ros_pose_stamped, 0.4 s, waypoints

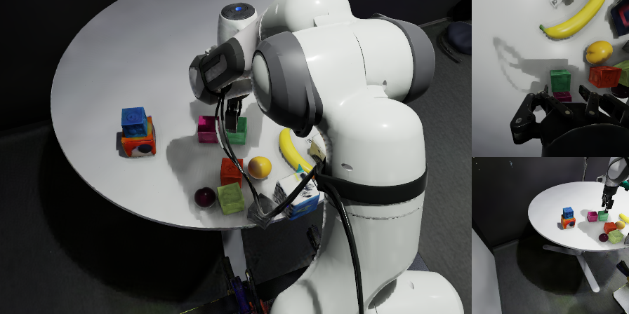R 602 -41 79, -2 1 -100, -86 51 2, 79. Camera -75 213 1025, 50 -19 -84, -35 -94 0
pose: {position: {x: 0.6022, y: -0.0408, z: 0.0795}, orientation: {x: 0.493, y: -0.870, z: -0.009, w: 0.004}}
gripper: {position: 0.0789}

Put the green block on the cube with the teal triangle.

pose: {position: {x: 0.6100, y: -0.0422, z: 0.0644}, orientation: {x: 0.515, y: -0.857, z: -0.001, w: 0.002}}
gripper: {position: 0.0790}
